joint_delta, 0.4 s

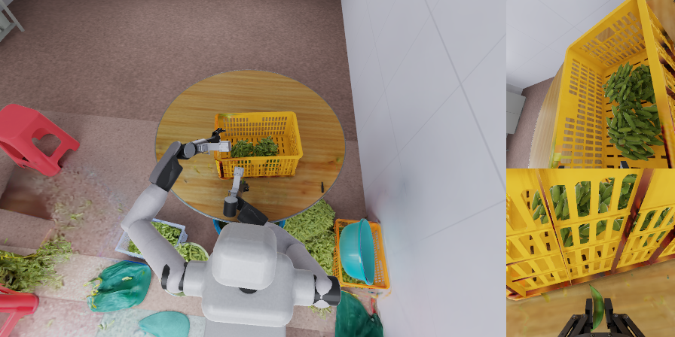R joints 35 -8 -61 -69 62 18 -75, 531 79 63, 78 -12 -62, -14 -99 2, 14. L joints -62 48 54 -81 -4 11 -44, 648 180 279, 69 -49 -54, -68 -17 -72, 70. Camera -107 -1 1309, 51 2 -86, 9 -100 2

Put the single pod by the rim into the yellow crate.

R497504504475502507490497 L500500500500500500500501
